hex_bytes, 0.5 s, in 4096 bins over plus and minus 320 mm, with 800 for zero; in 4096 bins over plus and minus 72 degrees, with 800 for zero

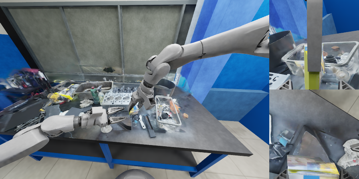R 1 388 392, -29 93 22, -88 -17 -45, 66. L -68 403 366, 84 26 47, 38 32 -87, 60. Base. Camera 665, 1 50 86, 100 -2 0

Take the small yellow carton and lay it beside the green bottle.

7FA8A37DB7FD8038027B68008008007FC7FE8017F6800800800
